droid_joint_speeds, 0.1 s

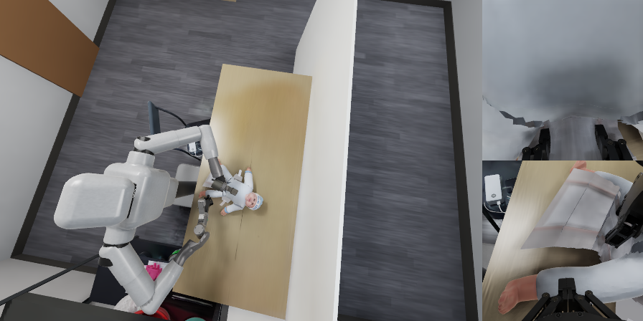R joints 57 53 -101 -107 33 5 29, 250 -4 112, -11 76 -64, 98 17 4, 0. L joints -58 33 86 -95 -148 46 80, 320 106 67, -9 3 -100, -34 -94 0, 49. Camera 474 131 1166, -3 15 -99, 99 16 0

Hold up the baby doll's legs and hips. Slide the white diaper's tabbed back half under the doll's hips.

[-0.08, 0.03, 0.02, -0.01, 0.02, -0.02, -0.02, 1.00, 0.00, 0.00, 0.00, 0.00, 0.00, 0.00, 0.00, 0.50]
